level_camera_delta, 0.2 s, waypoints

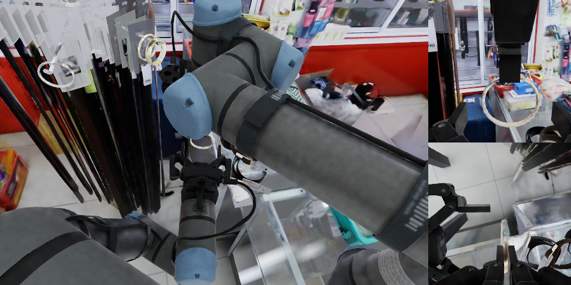R 31 497 418, 0 100 0, 2 0 100, 6. L 30 536 402, 1 7 100, 100 -1 -1, 87. Camera 972, 9 79 61, 99 -12 0

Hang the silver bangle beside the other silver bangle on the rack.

R500500500500500500494 L502500512500500500501
